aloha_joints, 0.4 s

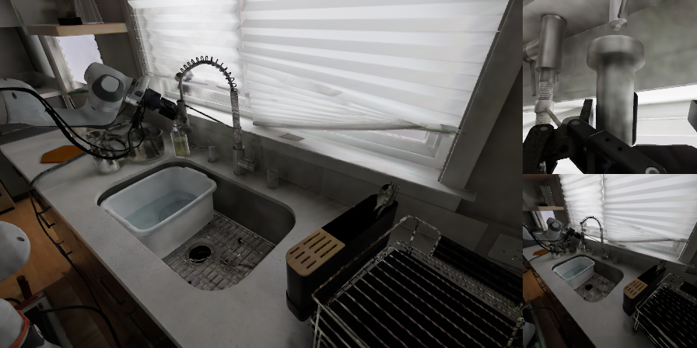R joints -91 -58 103 -90 8 139 65, 712 327 214, 70 -43 -57, 53 85 0, 84. Camera 156 -567 560, 63 57 -52, 66 -75 -2
[-1.595, -1.008, 1.794, -1.562, 0.135, 2.424, 1.130, 1.00]

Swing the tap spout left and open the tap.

[-1.580, -1.005, 1.784, -1.579, 0.136, 2.428, 1.125, 1.00]
